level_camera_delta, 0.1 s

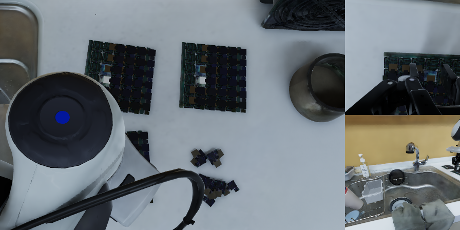R -37 664 81, 0 100 3, -13 -3 99, 32. Camera 699, 12 97 23, 99 -12 0

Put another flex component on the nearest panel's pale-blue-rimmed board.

R517489497497474499500
